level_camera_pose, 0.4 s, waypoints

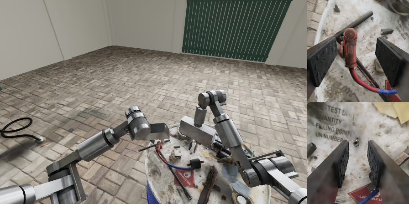R 212 645 515, 0 100 0, 75 0 -66, 22. L 26 603 530, 31 88 36, 95 -26 -17, 47. Base. Camera 688, 0 55 83, 100 0 0
R553661379500600500575500434022 L506651382531588536595474483047 B500500500

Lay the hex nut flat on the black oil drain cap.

R553665379500600500565500424020 L506651382531588536595474482046
